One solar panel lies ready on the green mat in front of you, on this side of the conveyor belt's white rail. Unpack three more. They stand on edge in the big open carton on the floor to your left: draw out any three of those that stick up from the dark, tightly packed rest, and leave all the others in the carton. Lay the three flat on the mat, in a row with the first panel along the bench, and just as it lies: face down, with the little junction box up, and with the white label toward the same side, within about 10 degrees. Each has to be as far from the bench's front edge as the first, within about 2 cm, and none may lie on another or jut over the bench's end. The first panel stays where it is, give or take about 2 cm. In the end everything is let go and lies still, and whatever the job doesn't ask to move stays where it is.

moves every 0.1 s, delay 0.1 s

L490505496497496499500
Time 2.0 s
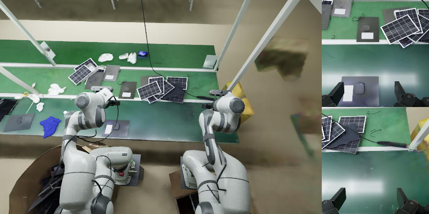C562 R586717366503588547600500494088e560670218 L415716373504588547600498496088e427671223

L480511492494491498500
L470515490492488498494
L470515490492488498494
L471516489492488498492
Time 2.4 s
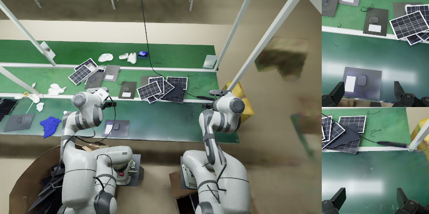C562 R586717366503588547600500494088e560670218 L407721370501592540599495510084e431669226

L471516489492488498500
L471516488493489498494
L471516488494489498500
L472516487494489498493
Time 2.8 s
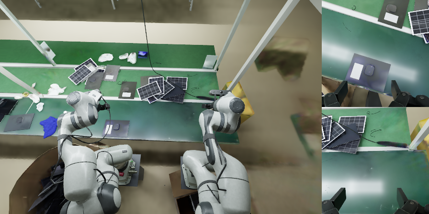C562 R586717366503588547600500494088e560670218 L395728364498595530596493528077e435664231

L472517486494489498500
L472517487494489498500
L472517487495489498500
L473517487495489498500
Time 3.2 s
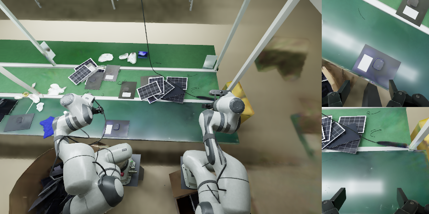C562 R586717366503588547600500494088e560670218 L384735358497598522590492544071e438660236

L473517487496490498500
L473516486496490499491
L473516485496490499491
L473517484496491499493
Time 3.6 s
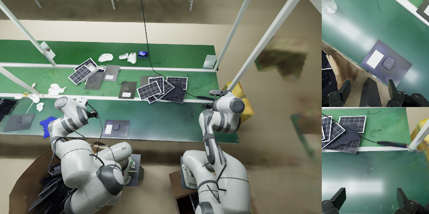C562 R586717366503588547600500494088e560670218 L373742351498599515581493558065e440656242

L473517484497491499500
L473517484497490499500
L474516484497491499500
L474517483497491499492
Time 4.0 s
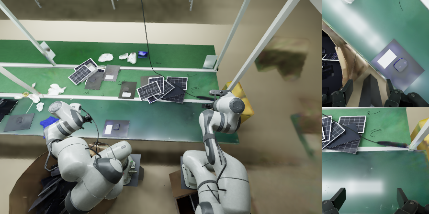C562 R586717366503588547600500494088e560670218 L362749344498599510572494569062e439652249

L474517482497491499492
L475517481497491500493
L475516482497491500500
L475516482498491500500
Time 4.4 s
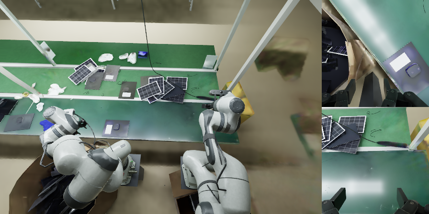C562 R586717366503588547600500494088e560670218 L352756336498600506562496579054e436649256

L475516481498492499500
L475516480498492500492
L475516480498492500492
L476516480498492500494
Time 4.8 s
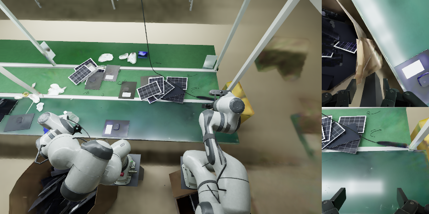C562 R586717366503588547600500494088e560670218 L343763327498600503551498586048e432646263

L476516479498493500500
L476515479499493501500
L476515478499492501500
L477515477499492501495
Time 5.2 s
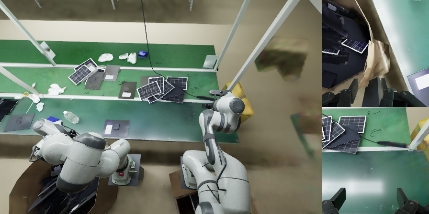C562 R586717366503588547600500494088e560670218 L333769318498600501540500591045e426644269

L476515478499493501495
L477515478499493500495
L478515478500493500500
L477515477500493501500
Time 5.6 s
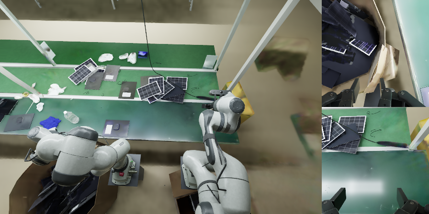C562 R586717366503588547600500494088e560670218 L325776308497600499530501595040e419643275

L478515478500493501500
L479515477500493501500
L478514477500493501500
L478515476500494502500
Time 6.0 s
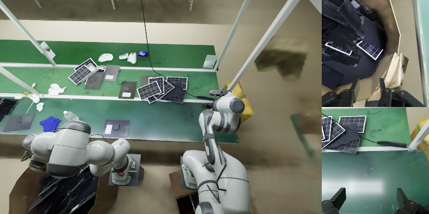C562 R586717366503588547600500494088e560670218 L316782298496600499519502598040e410644282

L479515477500494502500
L479515477501493502500
L479514476501493501500
L478514475501494502500
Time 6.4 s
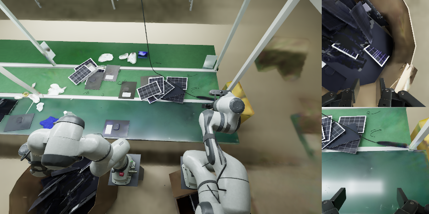C562 R586717366503588547600500494088e560670218 L308788288493600499508502600040e401646289

L478514476501494502500
L480515477501494502500
L480515476501494502500
L479514476502493503500
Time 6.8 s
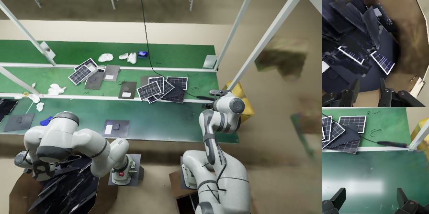C562 R586717366503588547600500494088e560670218 L300793277491600499499501600040e391650295

L479514476502494503500
L480515475502494503500
L479515476502494503500
L480516476502494503500
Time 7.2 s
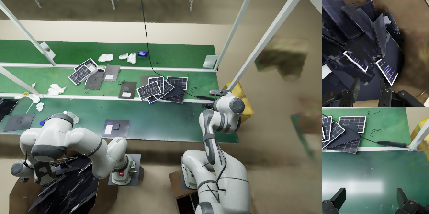C562 R586717366503588547600500494088e560670218 L292799266487599500489498599040e381656296

L479515476503494503500
L479515476503493504500
L480515475503494504500
L480516476503494504500
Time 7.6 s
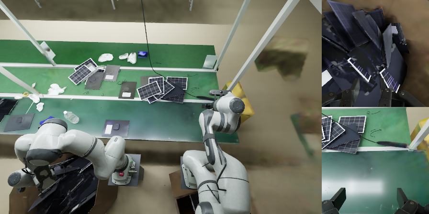C562 R586717366503588547600500494088e560670218 L285805255482598502479494598040e372662292

L479516477504493504500
L480517476503494504500
L481517476503494505500
L479517476504493505500
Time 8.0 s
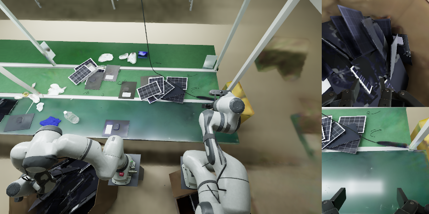C562 R586717366503588547600500494088e560670218 L278812244476597504470489595040e364670286

L480517476505493505500
L480518476505494505500
L480519478505493506500
L480519478505493506500
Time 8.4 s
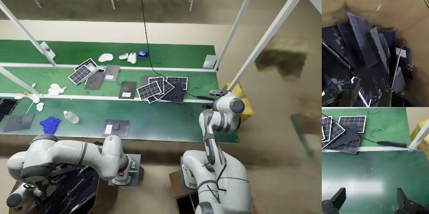C562 R586717366503588547600500494088e560670218 L271819233468595507461480590040e358678277

L480521478505493507500
L480521478506493507500
L480522479506493507500
L480523481506492507500
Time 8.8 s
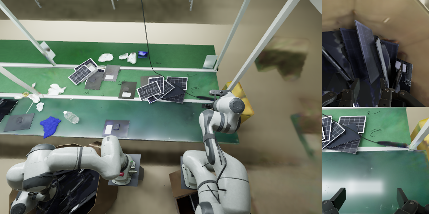C562 R586717366503588547600500494088e560670218 L264827224459591510453470583040e354688267

L480524483507492508500
L482527485508492509500
L483525486508493509500
L488516492505496506500
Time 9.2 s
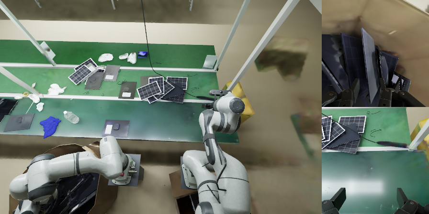C562 R586717366503588547600500494088e560670218 L257838217448584514448456573040e352700257

L490513496504496504500
L491512499504495504500
L492516497504496505500
L494513496503497504500
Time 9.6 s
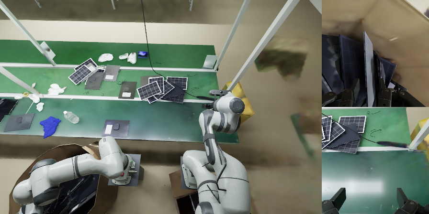C562 R586717366503588547600500494088e560670218 L254844215442580515446448566040e352707252

L494507497503498503500
L495506500502498502500
L496507500502498502500
L497508500502499503500
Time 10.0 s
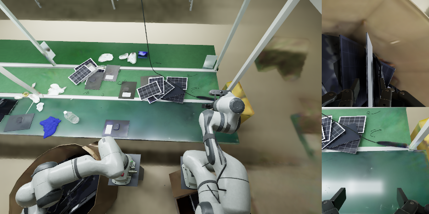C562 R586717366503588547600500494088e560670218 L252847214438577516446443562040e353712250

L496507499502499503500
L497507499502498502500
L497504500
L498501501
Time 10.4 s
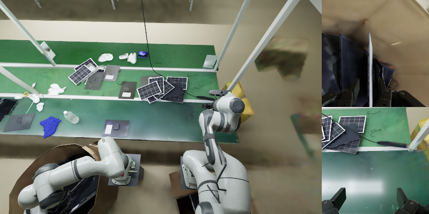C562 R586717366503588547600500494088e560670218 L251850213436575517446440560040e353716248

hold
hold
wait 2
L493511501
L488520502500500501500
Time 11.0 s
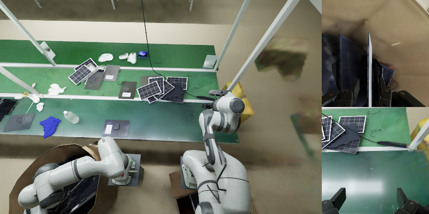C562 R586717366503588547600500494088e560670218 L251850213435574517446440559040e353717248

L486525503
L491515501
L492507500
L492506501
